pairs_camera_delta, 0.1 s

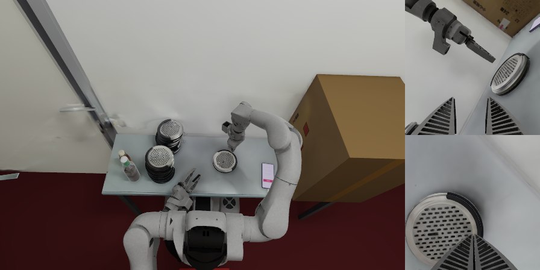R 178 94 1380, -2 52 85, 73 -58 37, 0. L -37 214 1271, 54 -70 47, 47 71 52, 47. Camera 1295, 3 -53 -85

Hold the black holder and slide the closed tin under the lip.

R: position x=+0 y=+0 z=+0 rotation rx=+0.0 ry=+0.0 rz=+0.0 | L: position x=+39 y=-11 z=+18 rotation rx=+7.7 ry=-4.8 rz=+9.7 grip=+1
